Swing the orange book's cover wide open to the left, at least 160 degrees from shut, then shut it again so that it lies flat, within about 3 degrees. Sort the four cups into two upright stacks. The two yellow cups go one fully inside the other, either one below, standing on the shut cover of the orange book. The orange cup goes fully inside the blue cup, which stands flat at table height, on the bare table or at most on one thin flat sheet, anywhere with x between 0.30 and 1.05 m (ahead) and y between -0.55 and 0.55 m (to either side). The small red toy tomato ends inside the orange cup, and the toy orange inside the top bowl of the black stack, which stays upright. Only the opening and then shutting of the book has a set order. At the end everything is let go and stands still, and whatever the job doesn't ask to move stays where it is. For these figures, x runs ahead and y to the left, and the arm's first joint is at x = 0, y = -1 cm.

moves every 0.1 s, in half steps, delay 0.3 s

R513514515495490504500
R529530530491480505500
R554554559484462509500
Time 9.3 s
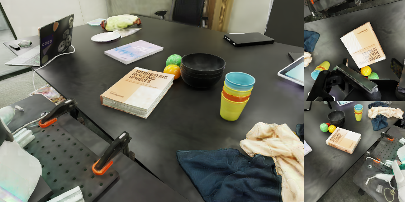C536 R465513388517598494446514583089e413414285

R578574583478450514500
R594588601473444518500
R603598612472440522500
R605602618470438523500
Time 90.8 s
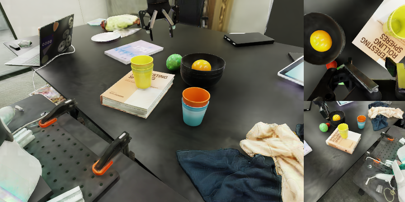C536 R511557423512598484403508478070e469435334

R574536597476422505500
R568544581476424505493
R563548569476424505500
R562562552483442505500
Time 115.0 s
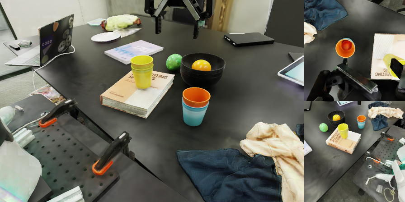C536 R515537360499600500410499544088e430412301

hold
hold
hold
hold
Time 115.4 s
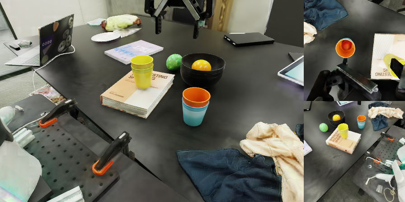C536 R515537360499600500410499544088e430412301

hold
hold
hold
hold
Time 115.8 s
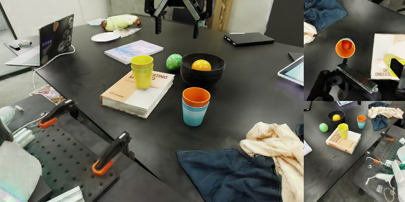C536 R515537360499600500410499544088e430412301

done
